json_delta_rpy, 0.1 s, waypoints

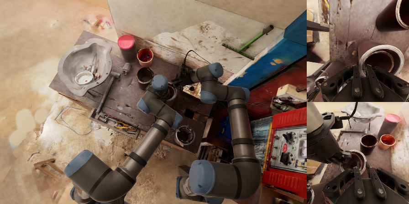R 657 -193 257, 19 58 -79, 94 -34 -3, 24. L 569 -133 190, -4 -14 -99, 94 -35 1, 18. Camera 291 -17 1248, 26 -4 -97, -15 -99 0

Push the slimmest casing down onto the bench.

{"right": {"position": {"x": -0.1, "y": 0.2, "z": -0.3}, "rotation": {"roll": -0.1, "pitch": 0.2, "yaw": -0.3}}, "left": {"position": {"x": 0.2, "y": 1.1, "z": -3.4}, "rotation": {"roll": 0.2, "pitch": 0.4, "yaw": 0.4}, "grip": 0.00}}
